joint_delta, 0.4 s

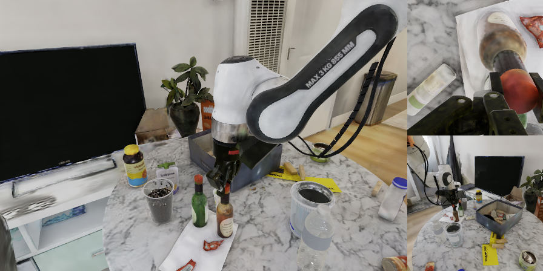R joints 2 29 20 -111 -17 143 24, 601 228 166, 7 2 -100, -12 99 1, 25. Camera 267 612 584, 65 -61 -44, -69 -72 -2

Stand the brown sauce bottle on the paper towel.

R510493490488491509512475
